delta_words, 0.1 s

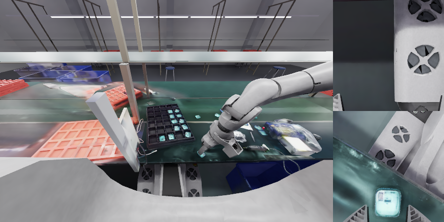R 212 517 276, -8 99 12, -84 0 -54, 46. L -264 806 54, 0 93 37, 100 0 -1, 118. Base. Camera 564, 0 63 78, 100 0 0

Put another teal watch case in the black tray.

R left 1 down 10 near 2 cw 3 open 1 L right 0 B500500500
